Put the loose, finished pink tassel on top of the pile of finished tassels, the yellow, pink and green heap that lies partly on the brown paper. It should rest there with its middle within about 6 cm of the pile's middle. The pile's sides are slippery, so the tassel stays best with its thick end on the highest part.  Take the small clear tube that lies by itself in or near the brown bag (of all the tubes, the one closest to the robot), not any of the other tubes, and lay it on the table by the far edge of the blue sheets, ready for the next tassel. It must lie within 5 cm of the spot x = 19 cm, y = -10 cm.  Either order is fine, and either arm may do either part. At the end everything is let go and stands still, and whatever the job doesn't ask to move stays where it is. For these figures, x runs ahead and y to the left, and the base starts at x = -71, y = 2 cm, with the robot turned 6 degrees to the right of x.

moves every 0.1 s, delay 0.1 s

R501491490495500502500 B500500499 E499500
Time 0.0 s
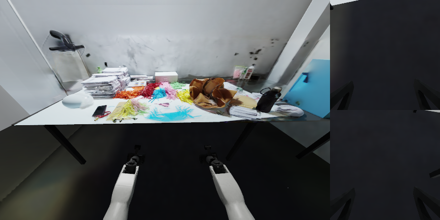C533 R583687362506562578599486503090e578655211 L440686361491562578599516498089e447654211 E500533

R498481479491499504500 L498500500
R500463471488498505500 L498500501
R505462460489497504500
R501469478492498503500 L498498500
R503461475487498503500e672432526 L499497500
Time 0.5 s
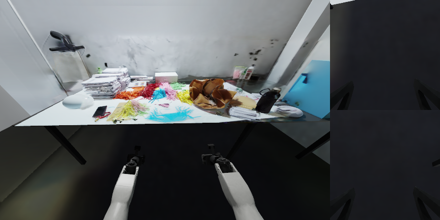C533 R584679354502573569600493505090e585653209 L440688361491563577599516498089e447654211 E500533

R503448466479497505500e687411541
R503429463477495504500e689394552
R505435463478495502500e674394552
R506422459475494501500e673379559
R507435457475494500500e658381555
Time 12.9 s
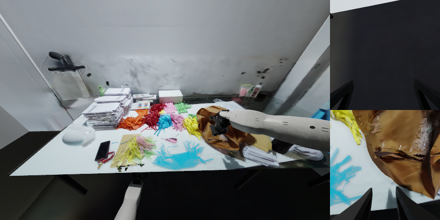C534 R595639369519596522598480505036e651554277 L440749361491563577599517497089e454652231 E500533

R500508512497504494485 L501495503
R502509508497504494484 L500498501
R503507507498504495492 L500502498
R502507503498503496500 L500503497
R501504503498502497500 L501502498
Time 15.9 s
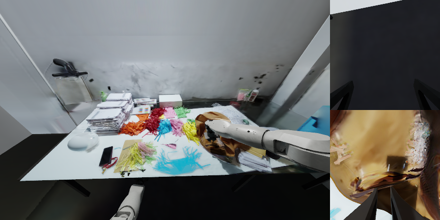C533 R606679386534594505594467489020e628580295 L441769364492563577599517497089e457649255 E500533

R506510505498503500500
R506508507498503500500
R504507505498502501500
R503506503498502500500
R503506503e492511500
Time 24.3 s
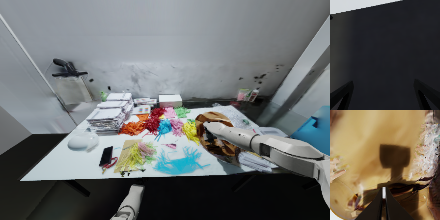C533 R607686389534594500593466488005e621590296 L441769364492563577599517497089e457649255 E500533

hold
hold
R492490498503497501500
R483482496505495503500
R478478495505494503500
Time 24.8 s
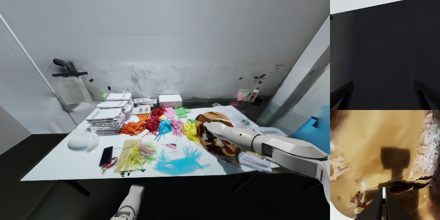C533 R605684389533594503594468489003e623589296 L441769364492563577599517497089e457649255 E500533

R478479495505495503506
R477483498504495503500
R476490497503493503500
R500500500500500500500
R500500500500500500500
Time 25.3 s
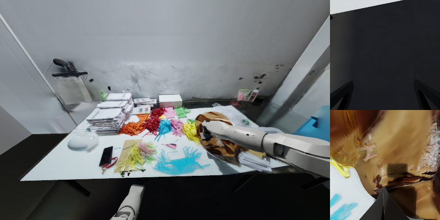C533 R594677387527595512596473495000e629585294 L441769364492563577599517497089e457649255 E500533

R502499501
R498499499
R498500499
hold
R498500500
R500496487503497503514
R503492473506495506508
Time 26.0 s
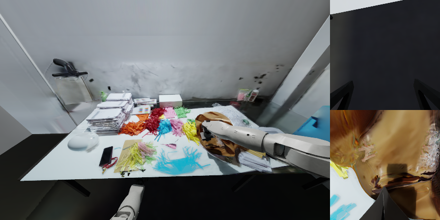C533 R594677387527595515596473496004e632584290 L441769364492563577599517497089e457649255 E500533

R511490463507494507512
R521490462507495506506e547499452
R520491463507496506505e542501452
R516498459507495506506e539500451
R516502455506493505506
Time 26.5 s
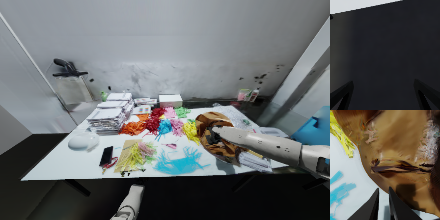C533 R598670375515594530599484502016e648582276 L441769364492563577599517497089e457649255 E500533

R517501458505494505500
R520498463506495504500
R519499466506494504500
R517500470505495503500e520496459
R514502476503497502500e513500467
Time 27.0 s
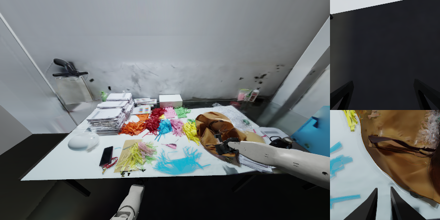C533 R604670357503591541599491513020e662578255 L441769364492563577599517497089e457649255 E500533

R512506475502497502500e511499472
R508506477501497502500
R508503483501498501500
R507500489501498501500
R506499492
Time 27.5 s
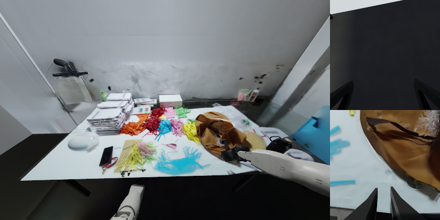C533 R608671349498589545598494518020e666577244 L441769364492563577599517497089e457649255 E500533

R505499492501499501500
R504501491
R505502490501499500500
R505502491
R502501494
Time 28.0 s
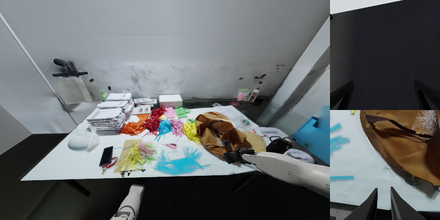C533 R610671346496588548598494519020e668575240 L441769364492563577599517497089e457649255 E500533

R501501497
hold
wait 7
R494499503498494499508
R488500506497489498508
R484500510495485496514
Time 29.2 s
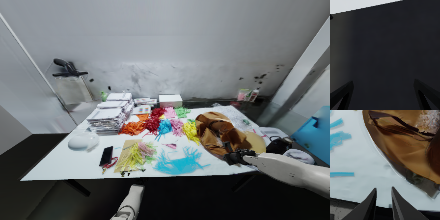C533 R609673344494590544596494527027e667576241 L441769364492563577599517497089e457649255 E500533

R478499515494483496510
R476496518494482496516
R477496518495482496511
R479496516494482496516
R482498514494482495511
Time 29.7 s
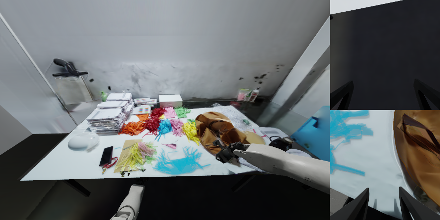C533 R599674349488595529582493557051e663578253 L441769364492563577599517497089e457649255 E500533

R482497517495482495516e485505528
R481496518495482495511e484504529
R481499516494483495516
R481503512493483495511
R481497518495482496516
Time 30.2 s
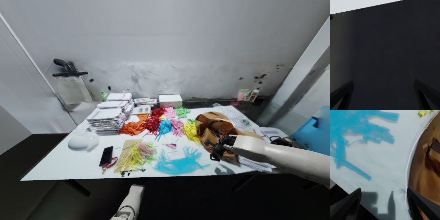C533 R591678352489599512559497581075e655580266 L441769364492563577599517497089e457649255 E500533

R481494522496482496511e479500530
R482494523498483494511e477505528
R481500520498484492506
R481510510496485489500
R479505515499485487500e470504530
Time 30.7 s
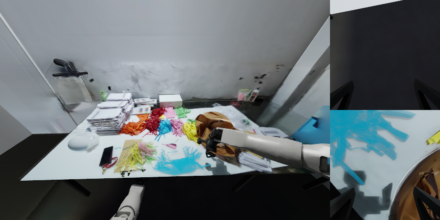C533 R585678360498600503535498594090e646579280 L441769364492563577599517497089e457649255 E500533

R477501519501485487500e469507527
R478501520501486487500
R481506516500487486500
R481506516500486486500e467505524
R480503519501485487500e466509521
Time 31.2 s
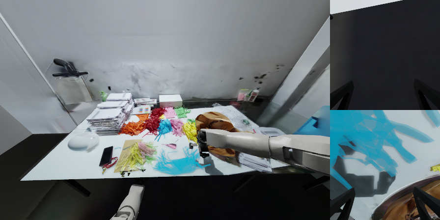C533 R577684366525597504506495600090e630581294 L441769364492563577599517497089e457649255 E500533

R481506517500486488500
R487506507499492493500
R489505507500493494500
R492503509500493493500e484513504
R493504511500493492500e483515503
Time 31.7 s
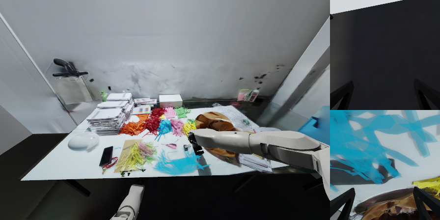C533 R573685373539591510488495599090e618584301 L441769364492563577599517497089e457649255 E500533

R491507503499494495500
R490506501499495496500
R493504504500495495500
R494502507501495495500e490514498
R493501506500494495500e491518496
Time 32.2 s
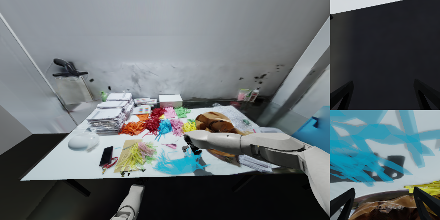C533 R570688375546588513479497598090e613588302 L441769364492563577599517497089e457649255 E500533

R494506502499496497500
R499507496
R498501499
R499497501
R499497501e501502498
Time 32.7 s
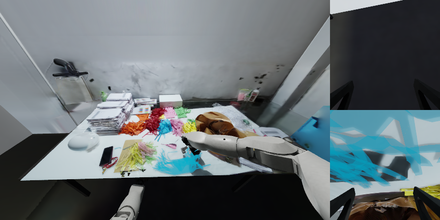C533 R568690376549586514474499597090e610593301 L441769364492563577599517497089e457649255 E500533

R499497501
R499499501
hold
hold
hold
hold
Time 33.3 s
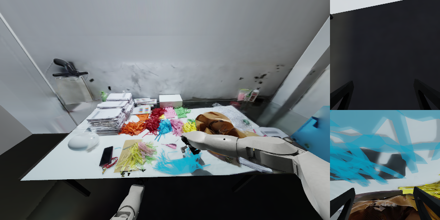C533 R568689376549586515474498597090e610593301 L441769364492563577599517497089e457649255 E500533

hold
hold
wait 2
R505499498501496500500
R509499495501491499500
R514499491501487498500
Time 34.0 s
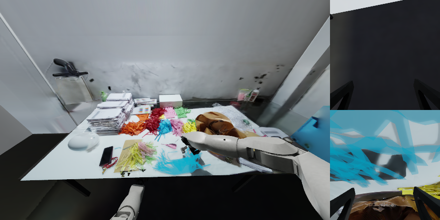C533 R568689376548586518468498595090e613594300 L441769364492563577599517497089e457649255 E500533

R520499490501486498500e529509479
R514498494500491499500e522515479
R513500493500493500500
R515506488499492498500
R510504489499491499500e517510482
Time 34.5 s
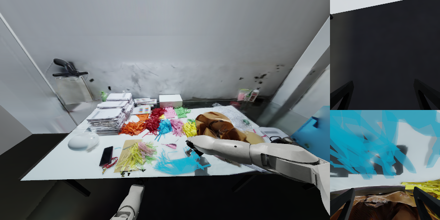C533 R575689372547584528451498587090e622596293 L441769364492563577599517497089e457649255 E500533

R507499496501493499500e513514482
R508502493500495500500
R510506488498495499500
R508501493500494499500e511509484
R507498497501494499500e511511483
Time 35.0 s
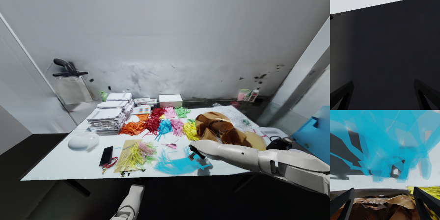C533 R577689371544583535440498580090e627600287 L441769364492563577599517497089e457649255 E500533

R506504492499496500500
R504506491
R502500497
R499498500
R499497501
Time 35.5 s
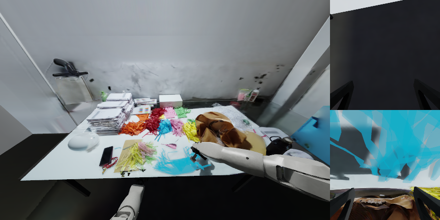C533 R579690370543583536437499578090e630602283 L441769364492563577599517497089e457649255 E500533

R500497501
R500498501
R500498501
hold
R501496501500505503500
R501493500499509506500
R503489501498513509500
R505487501497515511500
R506488500497516512500
R508490500497517511500
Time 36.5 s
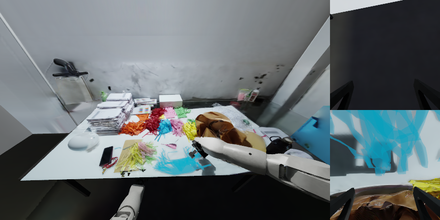C533 R578685370535590527452493587090e631602282 L441769364492563577599517497089e457649255 E500533

R508492499496517510500
R507492500496516511500
R506492501497516511500e503506492
R508492501497516511500e503506492
R508496499496516511500
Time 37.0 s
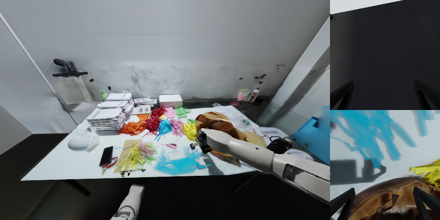C533 R581678372519597513483490598090e633603280 L441769364492563577599517497089e457649255 E500533

R507496499496516511500
R507496501496516511500
R507495503496516511500
R508495504497517510500
R508497503498517509500
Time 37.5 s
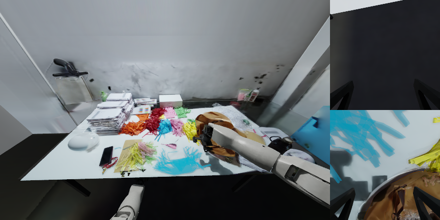C533 R583676373503600504509495599090e634605277 L441769364492563577599517497089e457649255 E500533

R508499503500518506495
R509500504501519503495
R508499505502519502492
R508499506502519502492
R508501506502519501492e491518492
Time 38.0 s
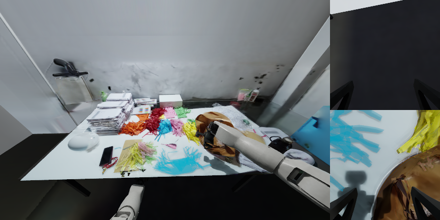C533 R588673377496600509544494590078e632610274 L441769364492563577599517497089e457649255 E500533

R508503506502520501492e451564479
R504508504501519502492
R499515500500523504492e407584477
R503519500500528505492e392580480
R509520499500532506492e382571483
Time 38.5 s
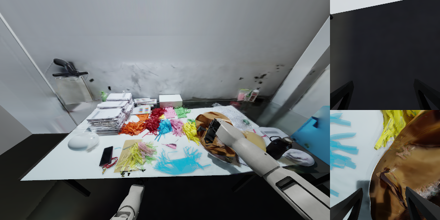C533 R591669383498599516560488579064e622622271 L441769364492563577599517497089e457649255 E500533

R516523499500537506492e371562488
R521524498500541506492e362551494
R525532499498543504492e353536506
R527539499495545503492e345519518
R524543493493541503492e357511518
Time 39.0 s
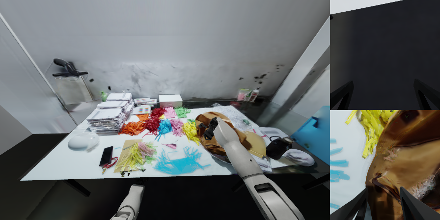C533 R594666390501597524577484562046e596635272 L441769364492563577599517497089e457649255 E500533

R522551490491540502492e358497525
R518555488489539502492e364486530
R513558487489536502493e372477533
R506558485488532502500e385471533
R498554486489528502500e396466534
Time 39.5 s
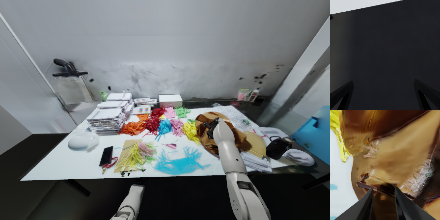C533 R605671392508597522591484538032e573635277 L441769364492563577599517497089e457649255 E500533

R490551487489524502500e408463533
R484548488489520502500e420461531
R479542491491516502500e432460529
R476533495493512502500e444459528
R475520500495508502500e460467522
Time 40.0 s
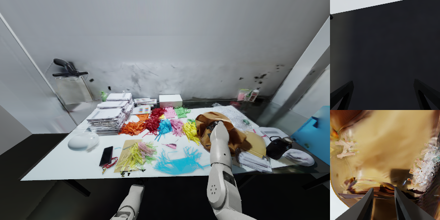C533 R610682389513598513597484518032e554628285 L441769364492563577599517497089e457649255 E500533

R475508504498503503500e477478513
R482500506
R494498502
R502500499
R502500499
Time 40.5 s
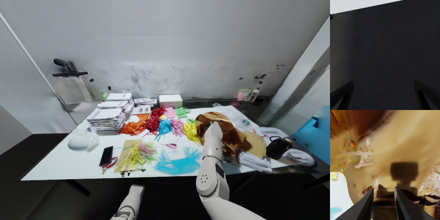C533 R602684391511599510598487514032e545620291 L441769364492563577599517497089e457649255 E500533

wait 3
R502502499499500500500
R503504499498500500500
R504503499
R504503499498501500500
R504504499497501500500
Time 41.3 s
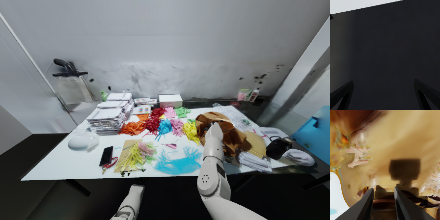C533 R604688389511599507598488514032e546620291 L441769364492563577599517497089e457649255 E500533

R501502501
R500499503
R502501502499500500500
R503501501
R503501501498500500500
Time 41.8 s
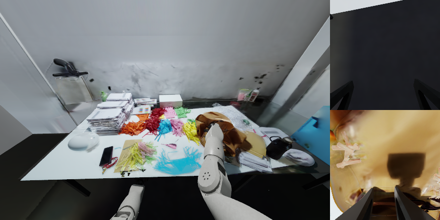C533 R605691388510599504598489514032e548618293 L441769364492563577599517497089e457649255 E500533

R504502501
R504502501
R504502500
R503504499
R503504499
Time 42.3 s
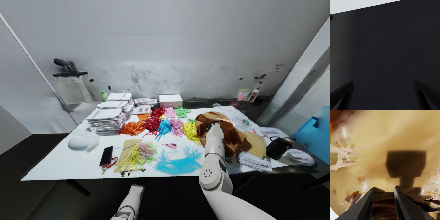C533 R607691389511599503598489514032e549617295 L441769364492563577599517497089e457649255 E500533

R500500500
R500500500
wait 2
R500500502498502500500
R500500503495504501500
R500500500500500500500
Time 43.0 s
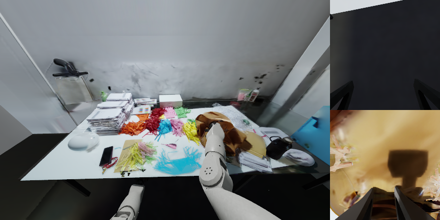C533 R609691389511599500599489511032e549614296 L441769364492563577599517497089e457649255 E500533

R500500500500500500500
R500501498
R497501500
R499498501
R500498501e502505497
